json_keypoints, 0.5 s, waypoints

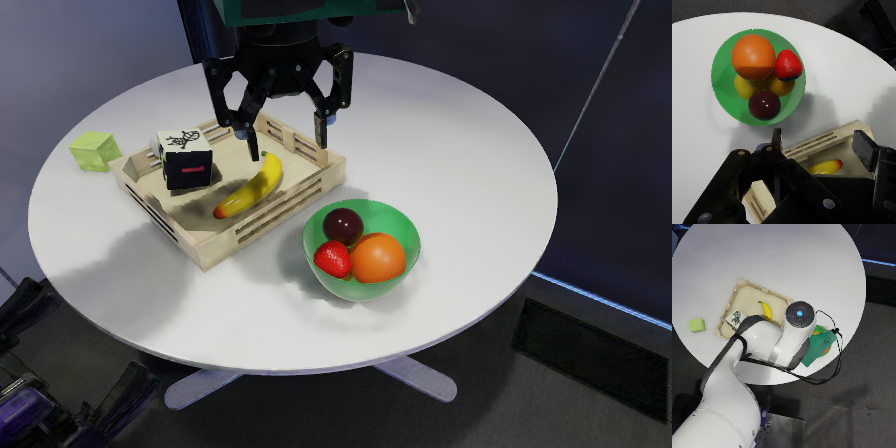R 523 -203 205, -7 -6 -100, -80 60 2, 72. Camera 246 -438 444, 60 38 -70, 54 -84 1
{"arm": {"points": [531.2, -195.1, 325.0, 560.1, -230.2, 204.7, 485.8, -175.1, 206.3]}}

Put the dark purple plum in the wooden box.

{"arm": {"points": [578.3, -240.6, 259.9, 609.6, -268.4, 138.2, 528.9, -222.4, 142.5]}}
